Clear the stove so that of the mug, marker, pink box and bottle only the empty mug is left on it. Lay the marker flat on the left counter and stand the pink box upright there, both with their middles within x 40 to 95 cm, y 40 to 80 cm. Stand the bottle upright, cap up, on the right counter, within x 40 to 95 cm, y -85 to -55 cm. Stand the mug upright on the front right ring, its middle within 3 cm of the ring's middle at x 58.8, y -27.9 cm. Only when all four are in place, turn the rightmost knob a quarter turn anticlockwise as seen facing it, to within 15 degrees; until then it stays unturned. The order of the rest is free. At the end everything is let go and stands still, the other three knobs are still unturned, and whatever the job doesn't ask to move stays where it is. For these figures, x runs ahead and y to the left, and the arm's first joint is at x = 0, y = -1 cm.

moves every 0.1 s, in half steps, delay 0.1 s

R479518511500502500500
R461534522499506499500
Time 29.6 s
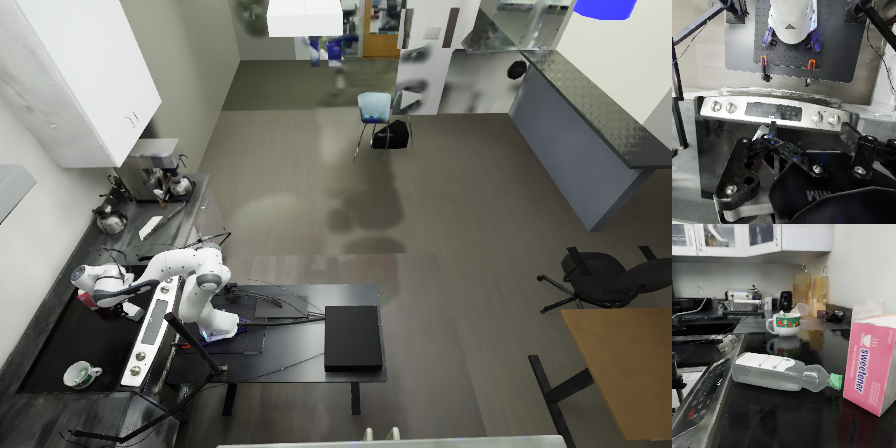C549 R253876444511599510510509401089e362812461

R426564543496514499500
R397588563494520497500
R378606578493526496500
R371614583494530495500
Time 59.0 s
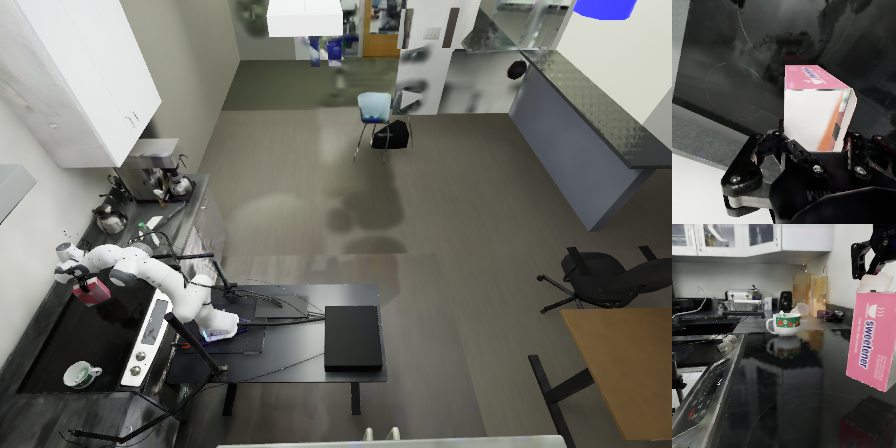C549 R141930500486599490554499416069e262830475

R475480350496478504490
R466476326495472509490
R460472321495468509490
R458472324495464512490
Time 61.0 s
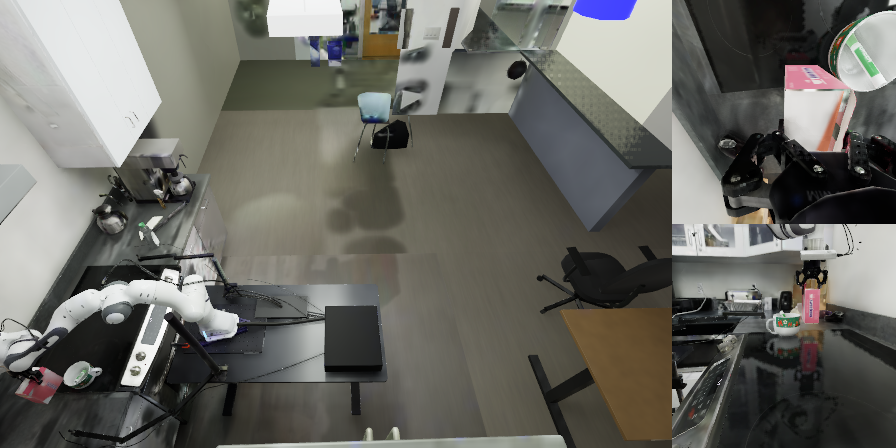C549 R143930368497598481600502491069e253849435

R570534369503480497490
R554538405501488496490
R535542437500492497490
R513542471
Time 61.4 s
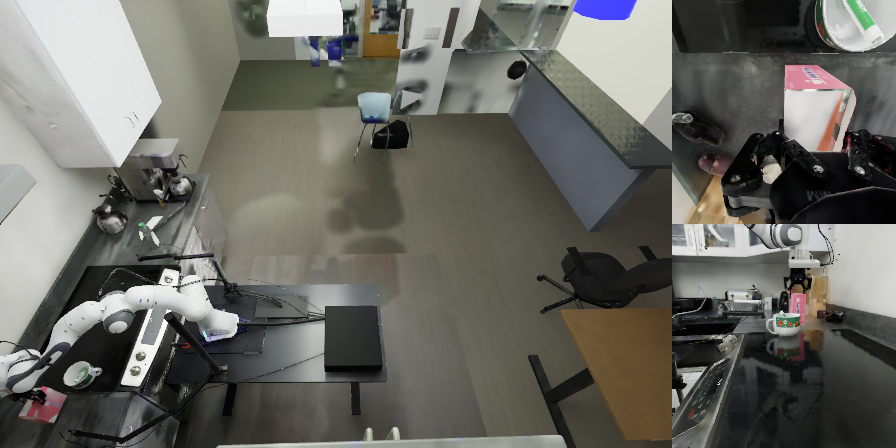C549 R155935349500599484600500501069e254854426

R498540490
R490532496
R488524495494500503490
R487512491493500505490
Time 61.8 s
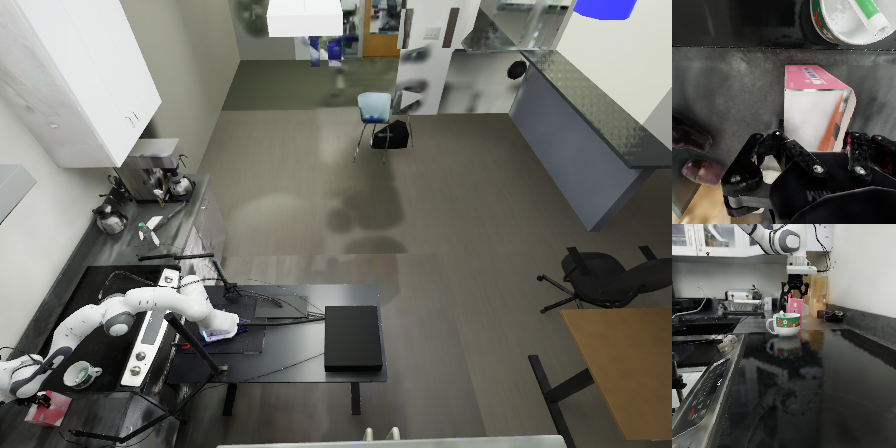C549 R157941348503599486600498502069e254856424

R487508491493500505490
R488506489493500505490
R488506489493500505490
R488506489493500505490
R490506491494500503490
R494506492
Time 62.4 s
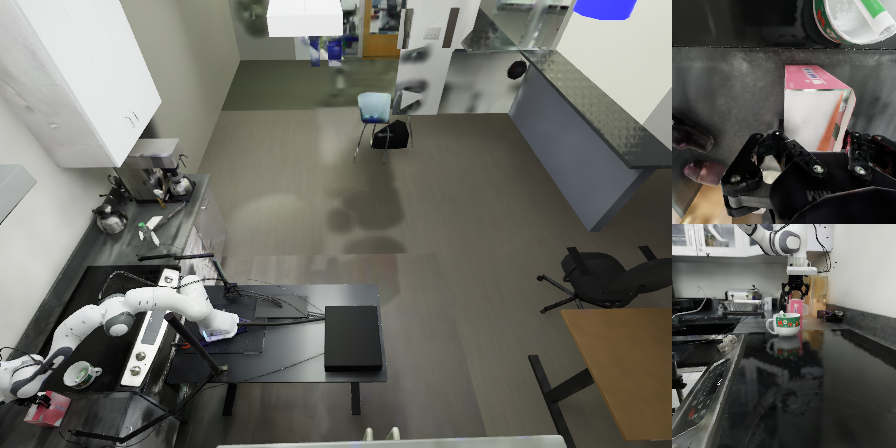C549 R156942348502599485600499502069e254857425

R495506493
R498504493
R500504494
R501504496
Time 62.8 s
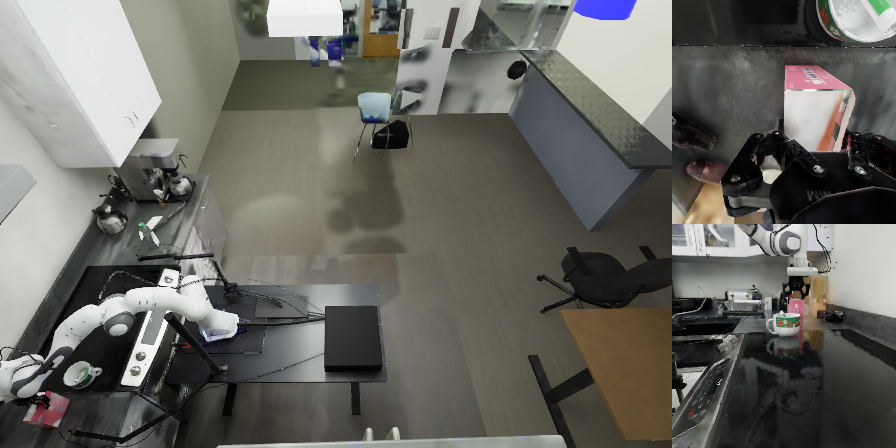C549 R156942347501599484600499501069e254857425

R501504496
R501504496
R501504499
R501504499499498501521
R501502499499498501521
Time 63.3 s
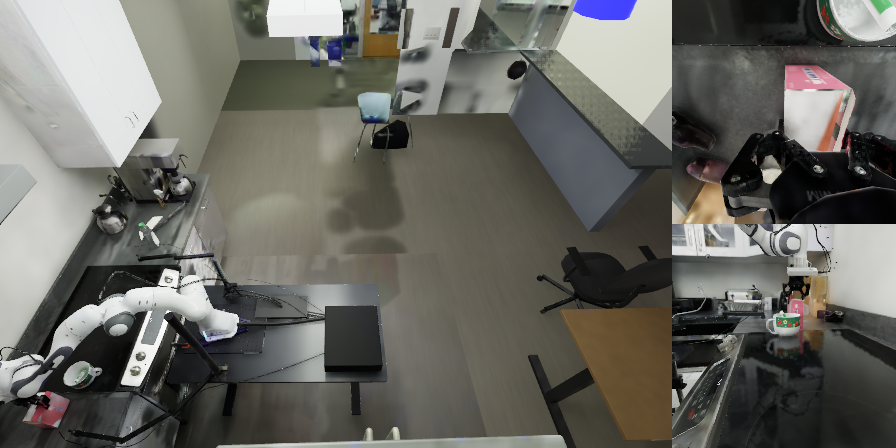C549 R156942347501599483600499501069e254857425

R501502499500498500521
R504500504501498499514
R502472510501498499505
R501446514
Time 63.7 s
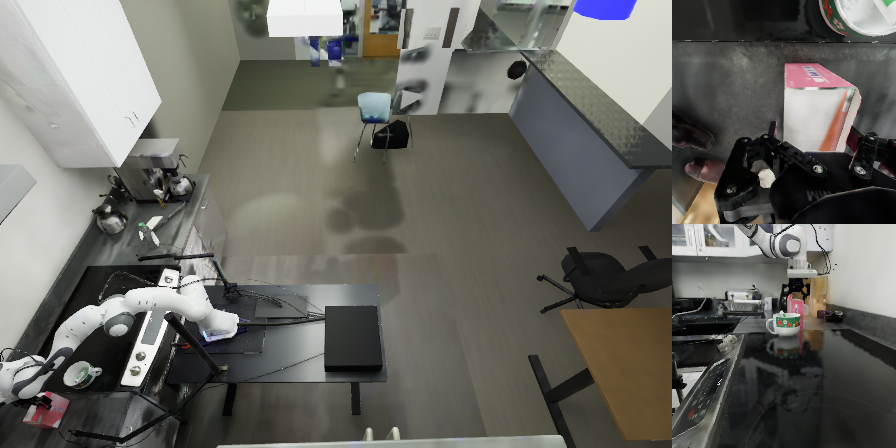C549 R156944346501598482600500502090e253858425

R501410523
R506382529
R524374560506488497494
R538378586506476497494
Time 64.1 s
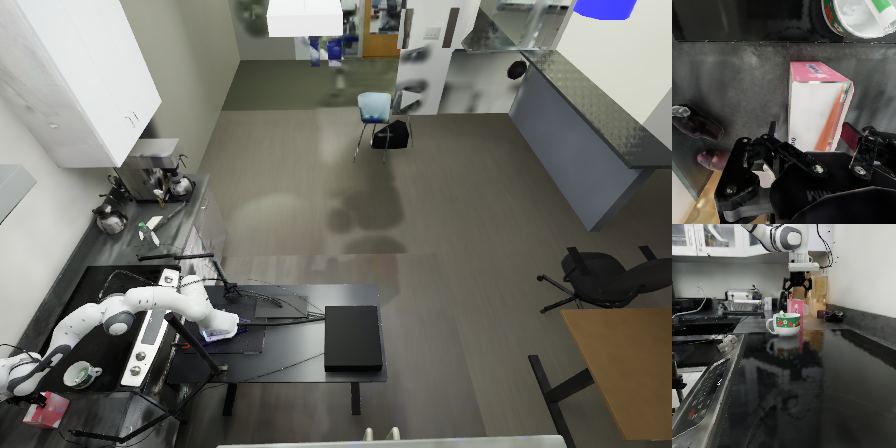C549 R153934347499598481600502502089e254855426

R564412634507458495471
R589444673510446495476
R607496695510444492460
R618532697508448494470
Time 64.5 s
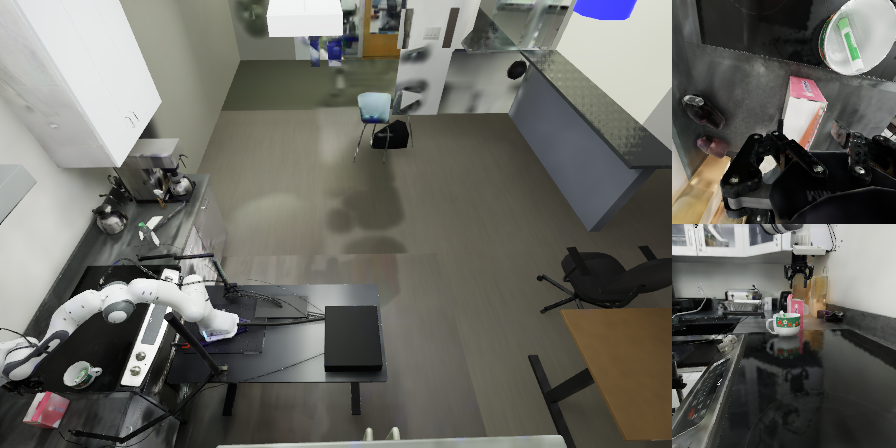C549 R155922362501598482598503522066e257842435

R611546663505462494479
R602546631504476496489
R580524581503488497500
R560504544501494499500
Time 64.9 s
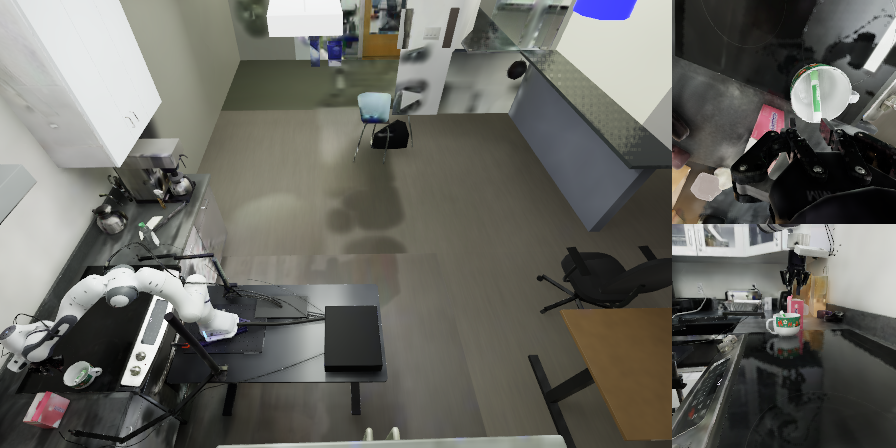C549 R165930384506599486592500540040e263829446

R543488521
R533484511
R526484510
R522486512
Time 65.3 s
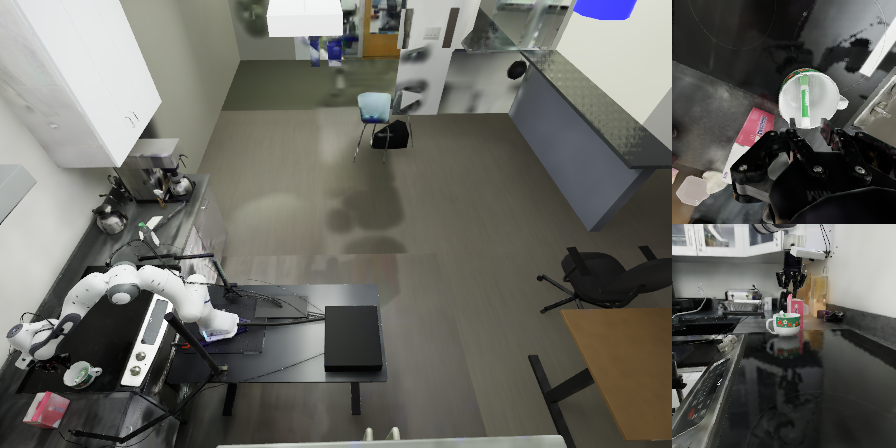C549 R169931387506599487590500543041e266826448

R519488512
R512492511
R507496507
hold
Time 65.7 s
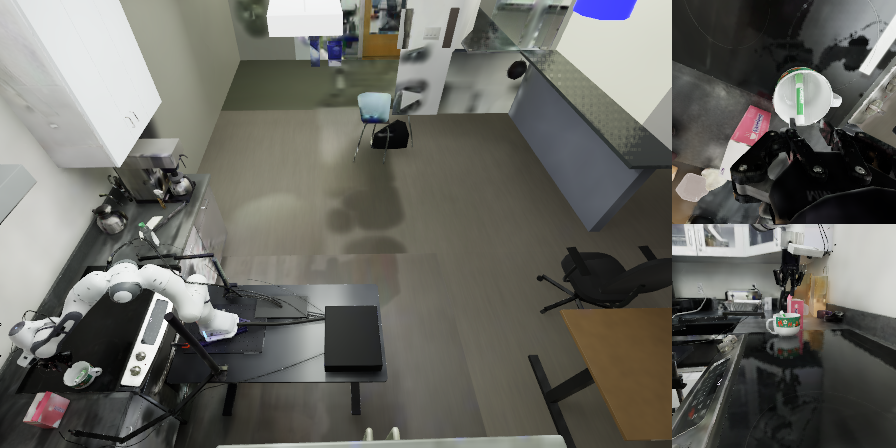C549 R172929388507599486591500542041e268823449

hold
R496504499
R494502497
R496502496
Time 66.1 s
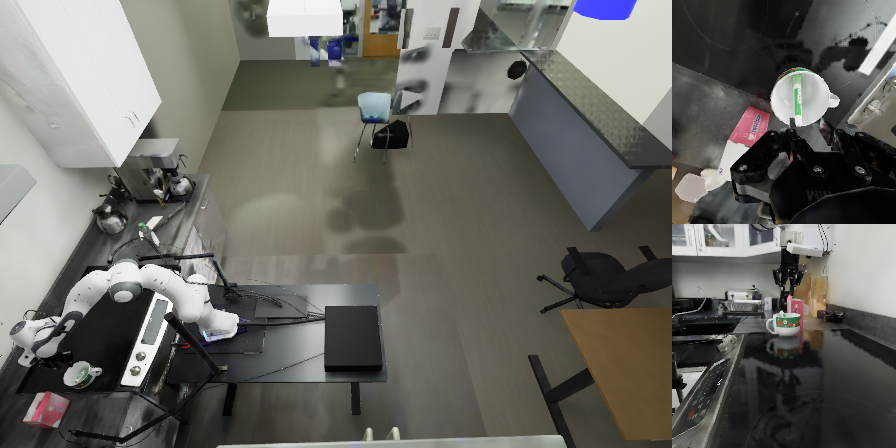C549 R172929389507599486591500542041e269823449

R496502496
R496502496
R496502496
R496502496
R496502496
R496502496
R496502496
R494500497
R494500497
R496502499
hold
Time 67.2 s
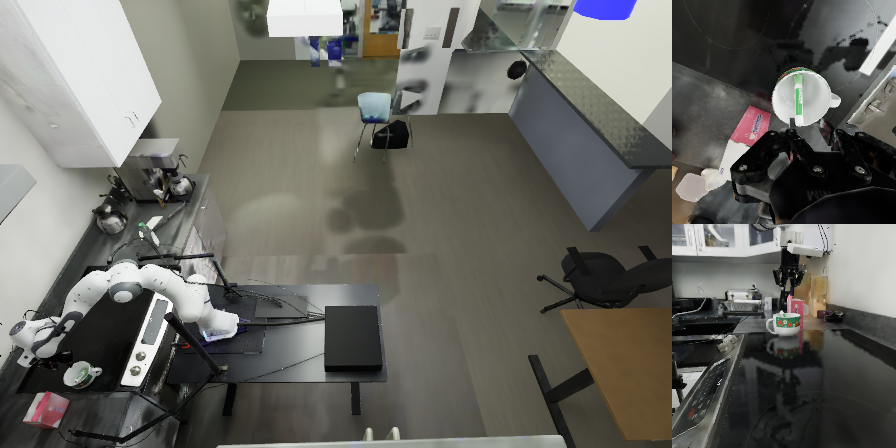C549 R172929388506599486591500542041e268823449

hold
hold
hold
hold
